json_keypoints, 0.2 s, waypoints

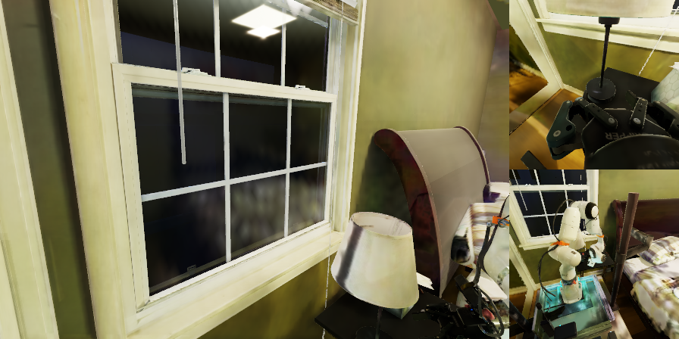R 363 -186 109, 80 42 -44, 46 -89 -1, 83. Camera 218 551 684, 74 -65 -20, -66 -75 1
{"arm": {"points": [267.2, -236.3, 162.1, 338.9, -140.7, 109.4, 386.3, -232.2, 108.8]}}

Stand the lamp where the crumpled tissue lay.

{"arm": {"points": [267.2, -236.7, 160.9, 339.1, -140.8, 109.1, 386.7, -232.3, 108.3]}}
